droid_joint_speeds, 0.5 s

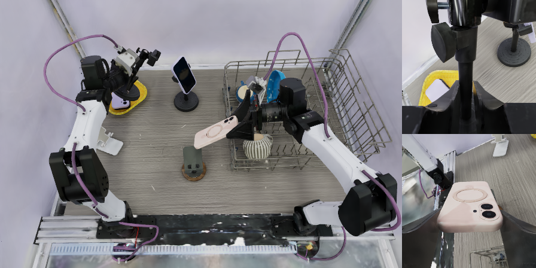R joints 19 75 60 -9 -68 2, 246 -53 284, 1 99 -14, 91 -7 -41, 76. L joints 6 92 77 -9 34 33, 480 277 261, 81 -48 -34, -57 -76 -31, 15. Camera -173 32 968, 50 1 -87, -1 -100 -1

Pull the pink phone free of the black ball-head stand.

[0.22, 0.62, 0.64, -0.28, 0.03, -0.85, 0.60, -0.09, 0.74, 0.34, 0.62, -0.03, -0.47, 1.00]
